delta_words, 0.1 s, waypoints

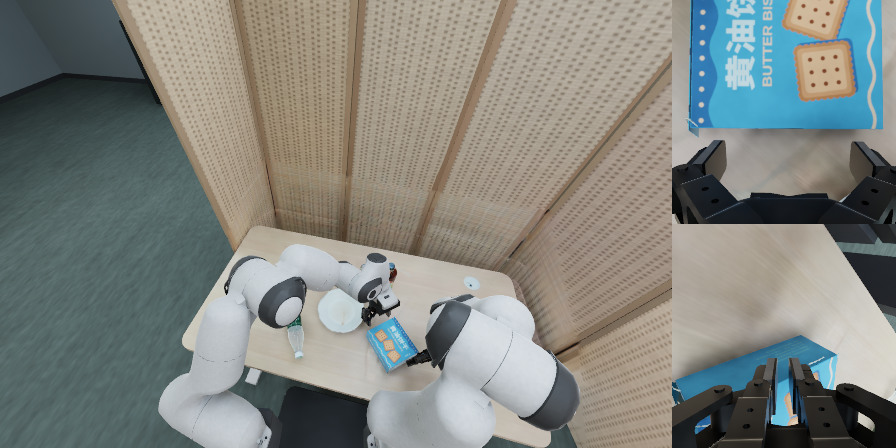R 301 1052 313, -61 79 -7, -72 -59 -36, 10. L 198 1068 480, 12 96 -25, -89 0 -45, 85. Camera 1129, 1 72 69, 100 -2 0

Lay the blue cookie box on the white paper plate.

R left 4 down 32 near 2 ccw 1 tipright 1 open 1 L right 1 down 27 tipaway 0 open 1
